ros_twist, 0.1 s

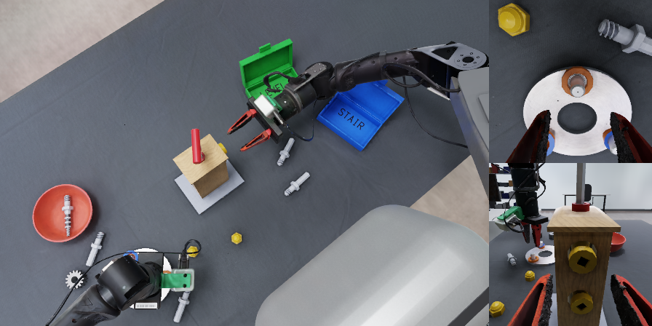R 437 -98 172, 5 100 0, 100 -5 0, 39. L 327 225 73, 0 1 -100, -77 64 0, 48. Camera 222 61 919, 21 -17 -96, -63 -77 0

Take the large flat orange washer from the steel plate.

right_twist: {linear: {x: 0.000, y: 0.000, z: 0.000}, angular: {x: 0.00, y: 0.00, z: 0.00}}
right_gripper: {position: 0.040}
left_twist: {linear: {x: -0.001, y: 0.004, z: -0.031}, angular: {x: 0.00, y: 0.00, z: 0.00}}
left_gripper: {position: 0.046}
